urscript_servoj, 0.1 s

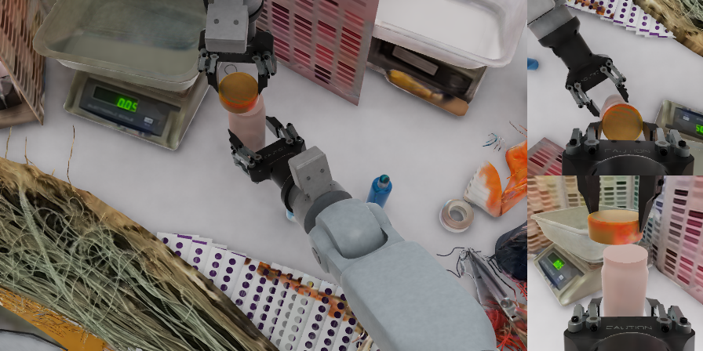R joints -5 57 -69 78 59 9 -5, 533 81 65, 45 79 -42, 87 -49 0, 55. L joints -37 -65 81 -80 -5 -8 71, 523 85 178, 0 1 -100, -48 88 0, 56. Camera 110 -203 952, 37 22 -90, 51 -86 0
servoj([-0.0859, 0.9898, -1.1996, 1.3568, 1.0368, 0.1579, -0.0884]) # right
rq_move(116) # right
servoj([-0.6505, -1.1411, 1.4205, -1.3931, -0.0913, -0.1385, 1.2402]) # left
rq_move(114) # left

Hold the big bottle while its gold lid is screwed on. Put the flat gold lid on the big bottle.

rq_move(151) # right
servoj([-0.6584, -1.1635, 1.4432, -1.3656, -0.1145, -0.1428, 1.2231]) # left
rq_move(147) # left
